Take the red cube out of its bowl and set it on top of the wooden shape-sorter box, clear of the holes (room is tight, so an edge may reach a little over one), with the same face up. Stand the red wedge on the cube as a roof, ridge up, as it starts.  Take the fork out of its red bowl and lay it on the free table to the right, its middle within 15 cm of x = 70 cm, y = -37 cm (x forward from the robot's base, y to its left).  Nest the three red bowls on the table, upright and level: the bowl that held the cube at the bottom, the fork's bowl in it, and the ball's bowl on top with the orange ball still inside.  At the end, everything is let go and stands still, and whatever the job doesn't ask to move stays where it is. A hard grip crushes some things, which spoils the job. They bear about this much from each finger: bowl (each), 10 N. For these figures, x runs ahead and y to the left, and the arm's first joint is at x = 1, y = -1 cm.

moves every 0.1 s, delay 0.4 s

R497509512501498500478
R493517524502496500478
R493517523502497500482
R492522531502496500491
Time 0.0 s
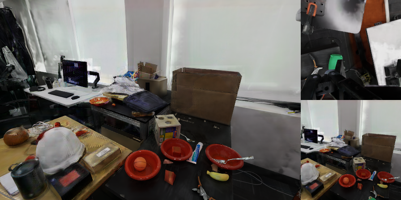C521 R573526288498597475436480426088e680424261

R490524535502495500500
R488526541502494501500
R489520533502495500500
R487520534502495500500
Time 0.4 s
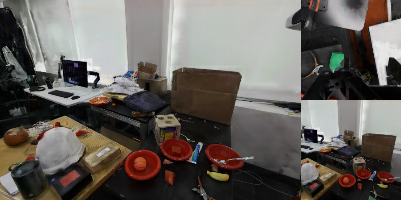C521 R572530291499597476437480425066e676423262

R485521537502494500500
R484524542503493500500
R486519534502495500500
R486521535502495500500
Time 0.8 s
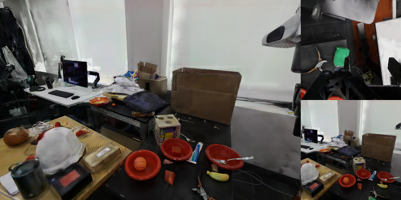C521 R571537300499597478441481422066e668420267

R485522537502494500500
R484525542503493500500
R486520535502494500500
R485522536502494500500
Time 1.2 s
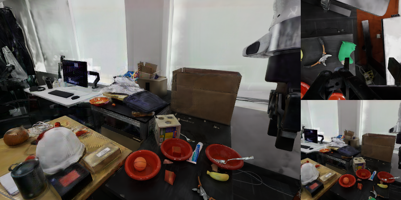C521 R568544309500598480444483419066e659418274

R484523538502494500500
R484526543503494501500
R486520535502495500500
R486522536502495500500
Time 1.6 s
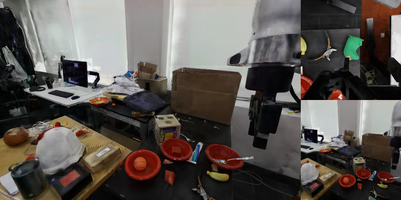C521 R566550318500598482449484416066e650418281

R485523538503494500500
R484526543503493501500
R487521536502494501500
R487523537502494501500
